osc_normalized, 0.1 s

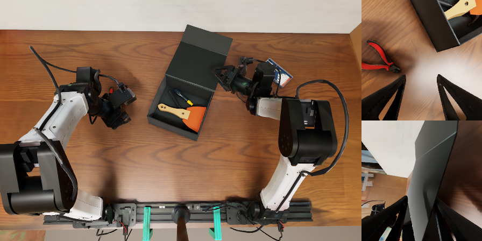R 499 -139 86, 60 75 -29, 7 -41 -91, 46. L 336 207 68, 13 -38 -92, -80 -59 13, 57. Camera 64 27 790, 33 -4 -94, -2 -100 3

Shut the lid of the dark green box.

[-0.031, 0.015, 0.045, -0.049, -0.136, 0.026, -0.03, 0.000, 0.000, 0.000, 0.000, 0.000, 0.000, -0.28]
